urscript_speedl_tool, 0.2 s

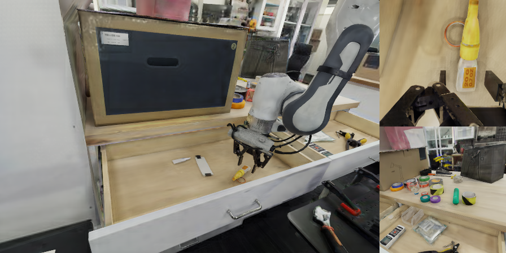R 258 435 539, 0 100 -1, -74 1 67, 50. Camera 311, 5 47 88, 100 -10 0

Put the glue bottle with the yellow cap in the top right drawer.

speedl(in_tool([0.002, 0.000, 0.021, 0.00, 0.00, 0.00]), a=5)
rq_move(106)
